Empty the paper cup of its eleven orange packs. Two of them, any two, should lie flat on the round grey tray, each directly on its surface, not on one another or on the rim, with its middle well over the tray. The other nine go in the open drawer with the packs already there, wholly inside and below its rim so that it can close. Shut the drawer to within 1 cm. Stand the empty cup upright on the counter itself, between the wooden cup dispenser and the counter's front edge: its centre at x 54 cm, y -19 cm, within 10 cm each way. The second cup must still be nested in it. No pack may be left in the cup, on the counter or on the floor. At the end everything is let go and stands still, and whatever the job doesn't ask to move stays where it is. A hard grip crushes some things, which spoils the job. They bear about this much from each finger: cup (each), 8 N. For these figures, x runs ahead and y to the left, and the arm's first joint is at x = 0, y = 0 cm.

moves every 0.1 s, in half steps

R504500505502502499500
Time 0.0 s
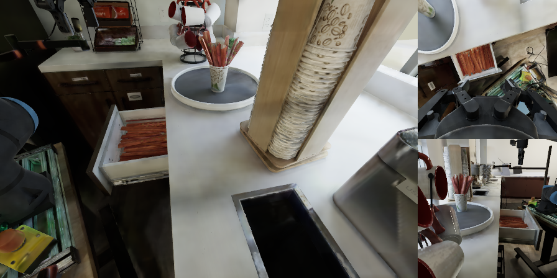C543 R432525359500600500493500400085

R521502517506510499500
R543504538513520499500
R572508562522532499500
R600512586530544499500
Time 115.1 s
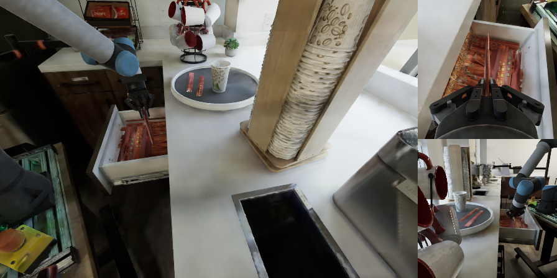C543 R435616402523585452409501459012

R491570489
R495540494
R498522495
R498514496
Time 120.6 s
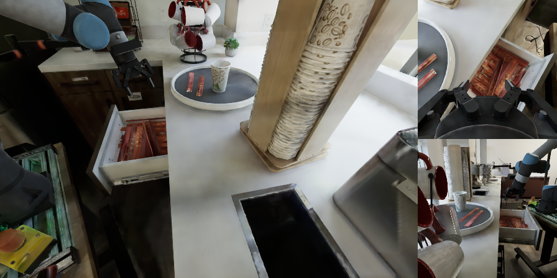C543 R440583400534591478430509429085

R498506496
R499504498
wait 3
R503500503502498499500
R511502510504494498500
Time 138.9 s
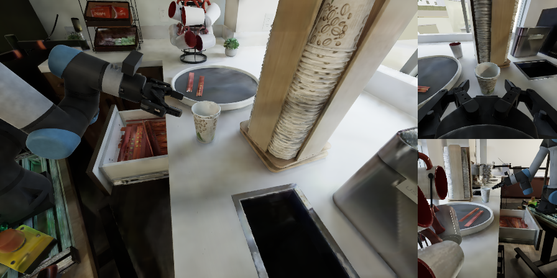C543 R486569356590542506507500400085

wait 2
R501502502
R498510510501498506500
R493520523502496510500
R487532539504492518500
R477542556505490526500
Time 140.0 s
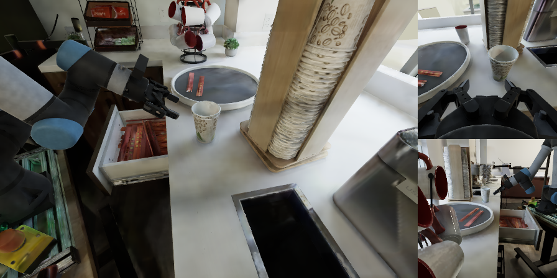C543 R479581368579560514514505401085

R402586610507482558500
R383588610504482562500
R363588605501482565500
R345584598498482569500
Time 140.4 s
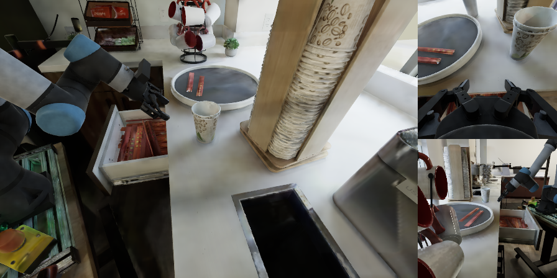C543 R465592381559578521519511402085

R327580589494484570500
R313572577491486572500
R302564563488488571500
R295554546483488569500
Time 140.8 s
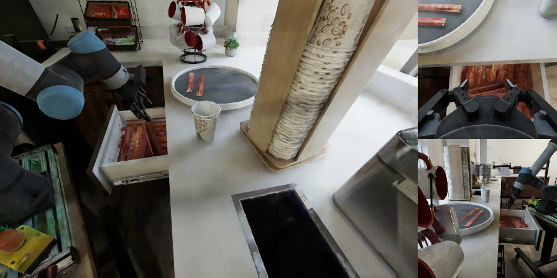C543 R447601390536591521521514403085

R293542532482490567500
R293532517479492564500
R298520503476494559500
R308512492474494555500
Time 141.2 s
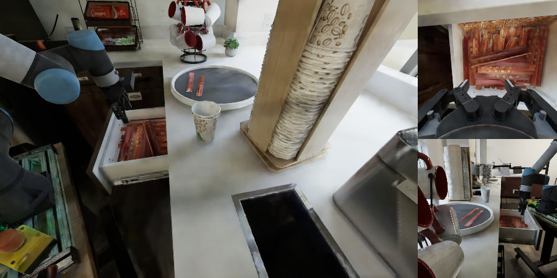C543 R418607394505599512521511403085

R321502482474496549500
R338496476474496545500
R359490474475498537500
R381488475479498531500
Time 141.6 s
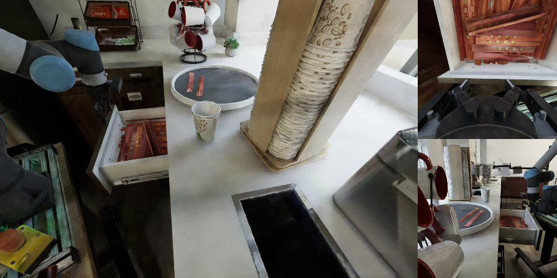C543 R398608391485599501521504402085

R407486478482498523500
R434488484488498517500
R458490490493500510500
R479492496498500505500
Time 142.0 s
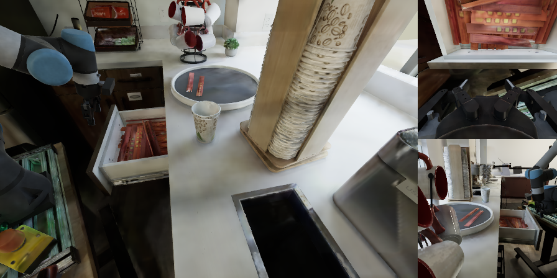C543 R388607388477597495522500402085

R489492500
R496494502
R499494503
R499496503
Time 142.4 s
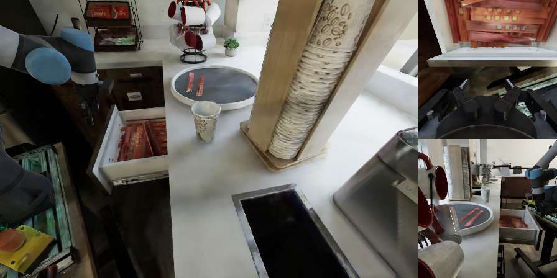C543 R387607388476597495521500402085

R501496502
hold
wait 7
R500510500498500501484
R500516500498500501484
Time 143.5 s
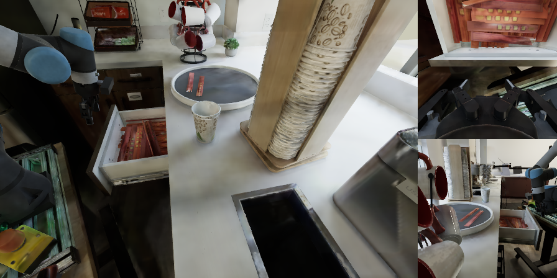C543 R388607388476597495521500402085

R500524500498500501467
R500530500500500500467
R499534498500500500461
R497536497500500500467
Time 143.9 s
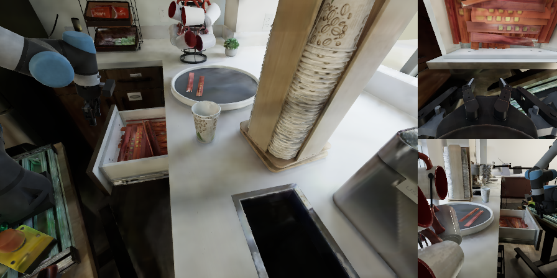C543 R388609389477597495521500402055

R497536497498500501461
R497538497498500501467
R501538497498500501460
R504538498499500498465
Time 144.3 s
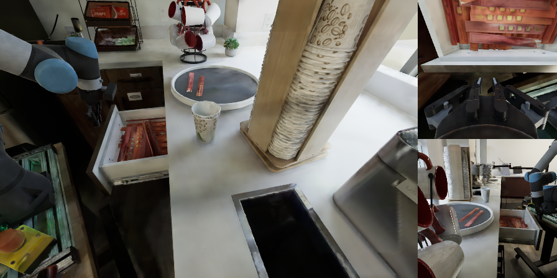C543 R388613389477597495521500402022

R513530499500500496475
R520524500499500494481
R529518502500500491492
R535514504501500488500
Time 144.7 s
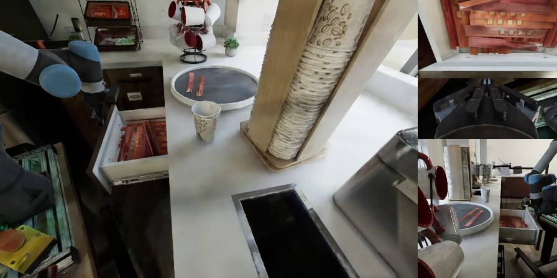C543 R391616390479598496521500402002

R539510504502500486500
R545508506502500484500
R546508505503500483499
R546508505503500481499
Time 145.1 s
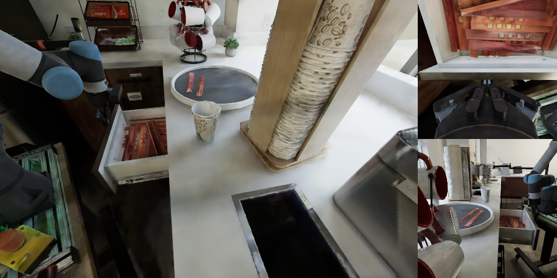C543 R396616391486599497521500402002

R547508507503500481499
R539508504502500484499
R539508504502500484499
R539508504503500483499
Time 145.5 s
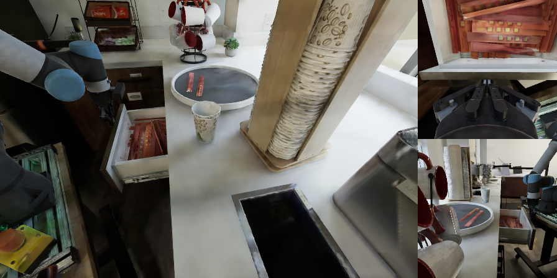C543 R402616392493600499521500402002

R542508505503500483499
R545508506503500481499
R546508505503500481499
R546506505503500481499
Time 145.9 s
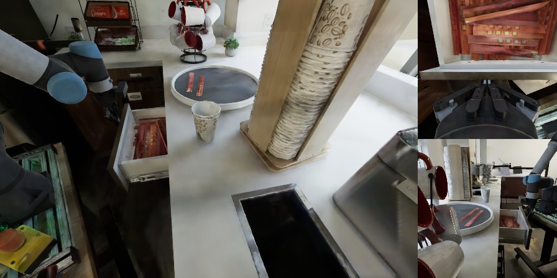C543 R407617393500600500521500402002

R542506505503500483499
R542506505503500483499
R544506504503500481499
R545508506503500481499
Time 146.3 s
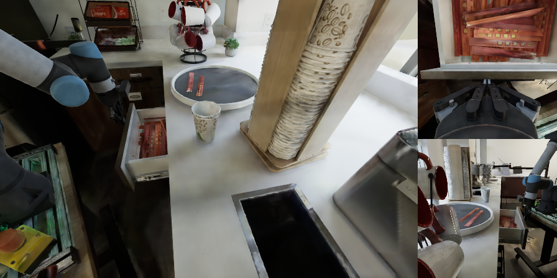C543 R413617394509600502522501402002

R546508505503500481499
R546508505503500481499
R546508505503500481499
R541506503503500483499
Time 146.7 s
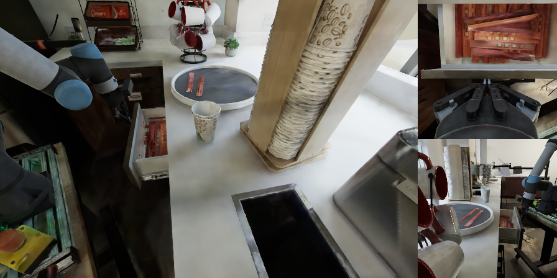C543 R419617396517599504522500402002

R542506505503500483499
R542506505503500481499
R544508504503500481499
R546508505503502481499
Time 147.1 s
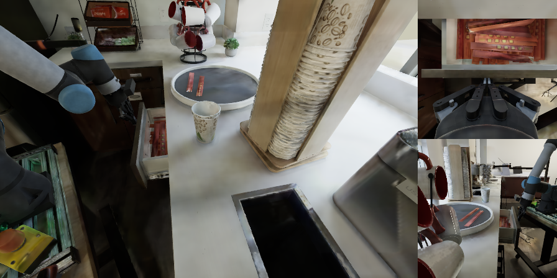C543 R424618397524597506522500402002

R546508505503502481499
R546506505503502481499
R542506505503500483499
R542506505503500481499
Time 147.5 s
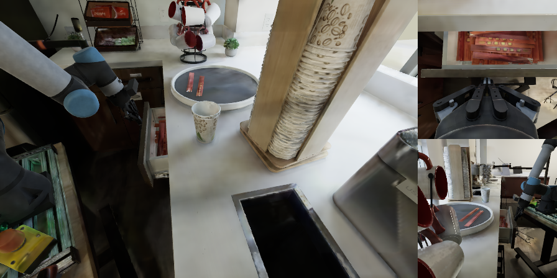C543 R429618398531595507521500402002

R545506506503500481499
R545506506503500481499
R547506507503500481499
R547504507504500480499
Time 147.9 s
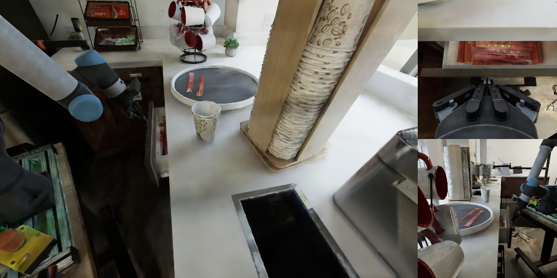C543 R434618399538592509522500402002

R550504508504500480499
R545504506503500483499
R543504507503500483499
R542504505503500483499
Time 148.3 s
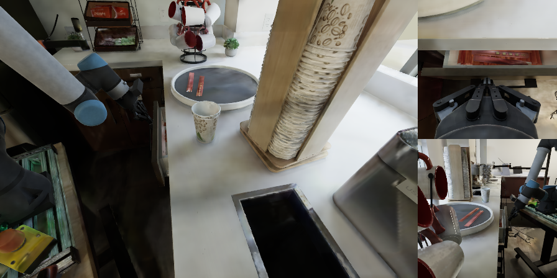C543 R441619400546588511522500402002

R540504506502502484499
R538504507502502484499
R536502506502502486499
R533502505503500488499
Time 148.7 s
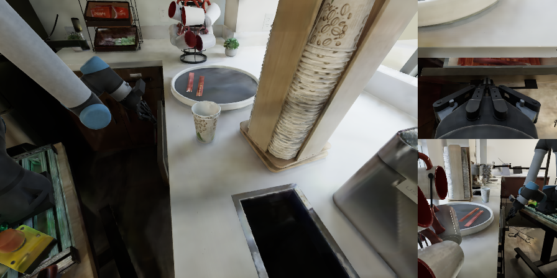C543 R445619401551585511521500402002

R528502505501500488499
R526502504502500490499
R524502505502500490499
R521502504500500491499
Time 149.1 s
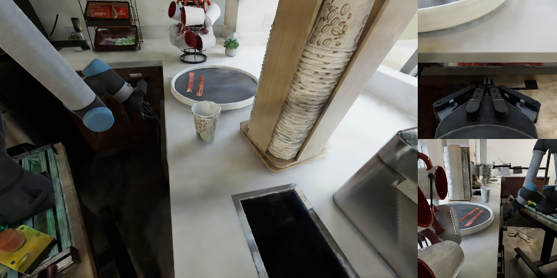C543 R448619402555583512522500402002

R519502503501500493499
R517502503501500493499
R516502502
R514502502
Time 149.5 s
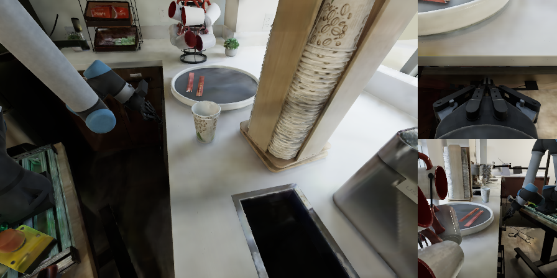C543 R450619402557581513522500402002

R514502502500500496499
R513502501
R512502501
R512502501500502496499
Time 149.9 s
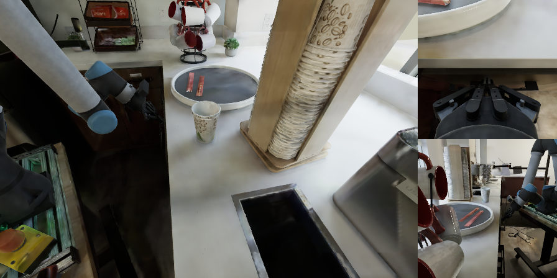C543 R452619403558580513522500402002

R509502500
R509502500
R507502501
R507502501
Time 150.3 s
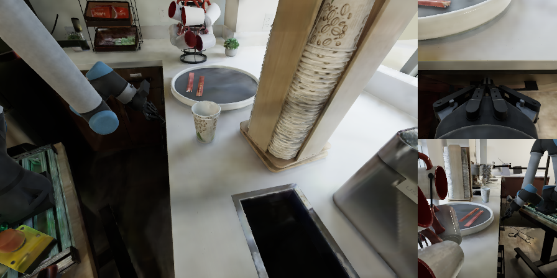C543 R453619403559580513521500402002

R507502501
R507502501
R507502501
R509502500499500498499
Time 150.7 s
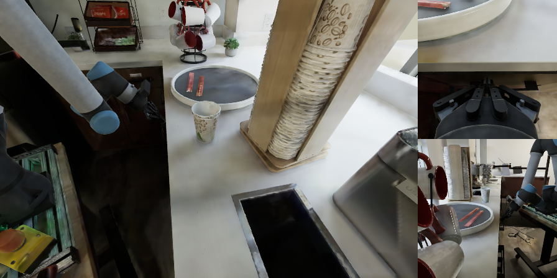C543 R454619403559579513521500402002

R507502501
R506502499
R504502500
hold
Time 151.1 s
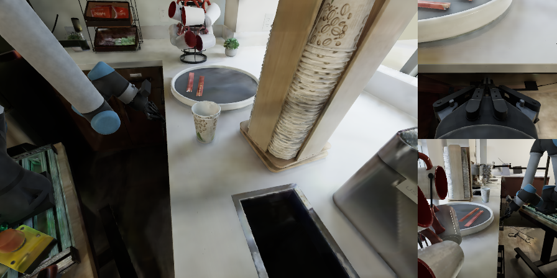C543 R454619403560579513521500402002

hold
hold
R495498498500500500516
R488492497500500500516
R482486495500500500533
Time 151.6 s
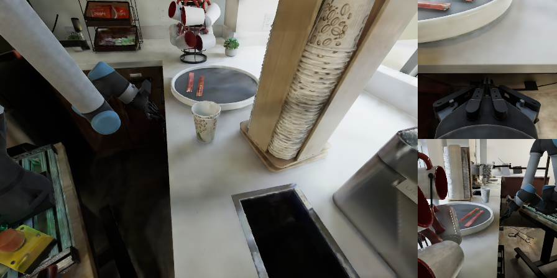C543 R454619403560579513521500402002

R477480493500500500533
R473478494500500500540
R471476493500500500533
R471476493500500500540
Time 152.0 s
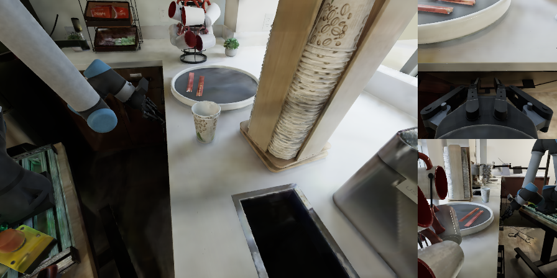C543 R452617402560579513521500402035

R469476494500500500534
R469476494500500500540
R468476492501498502534
R475482494501498502524
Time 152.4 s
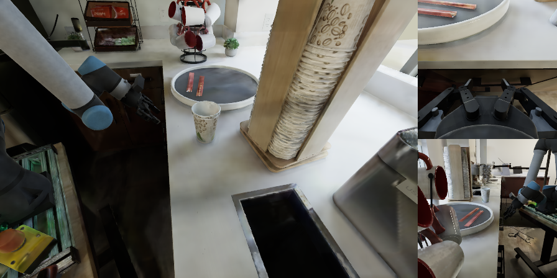C543 R449613402560579513521500402074

R480488496501498502517
R486494498501500502506
R490496498
R491498500
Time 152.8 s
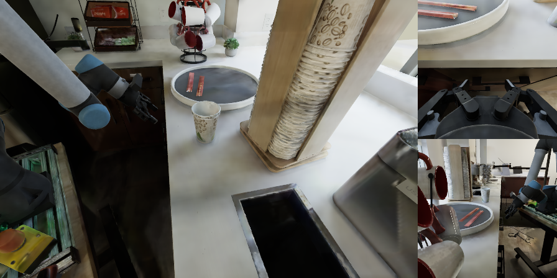C543 R448612402560579513521500402085

R493500499
R493500499
R495500498
hold
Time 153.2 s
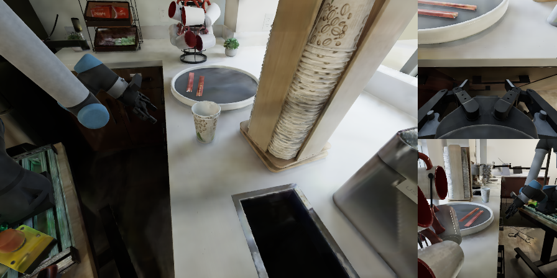C543 R447612401560579513521500402085

hold
hold
hold
hold
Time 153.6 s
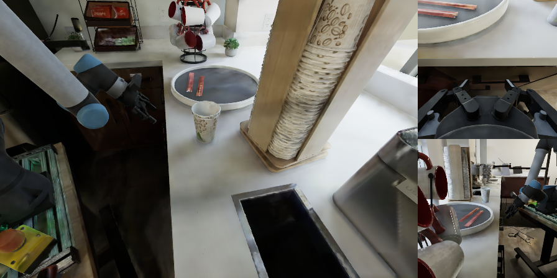C543 R447612401560579513521500402085

hold
hold
hold
hold
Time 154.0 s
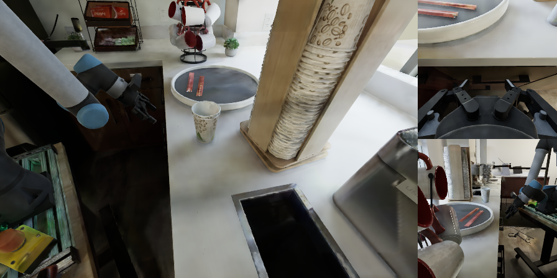C543 R447612401560579513521500402085

hold
hold
hold
hold
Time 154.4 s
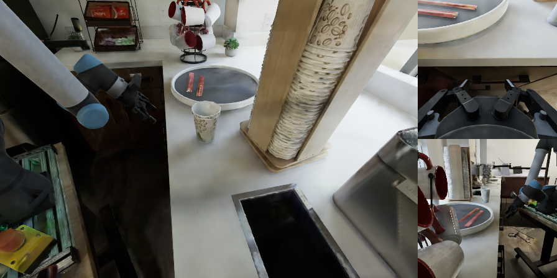C543 R447612401560579513521500402085

done
